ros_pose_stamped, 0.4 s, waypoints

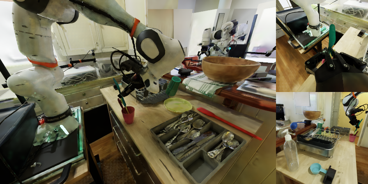R 327 -190 185, -53 57 -62, 73 68 0, 14. Camera 182 -650 426, 42 79 -44, 87 -49 -5
pose: {position: {x: 0.3272, y: -0.1898, z: 0.1851}, orientation: {x: -0.361, y: -0.826, z: -0.174, w: 0.397}}
gripper: {position: 0.0141}

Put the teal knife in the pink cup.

pose: {position: {x: 0.3309, y: -0.1941, z: 0.1638}, orientation: {x: -0.359, y: -0.821, z: -0.178, w: 0.406}}
gripper: {position: 0.0000}
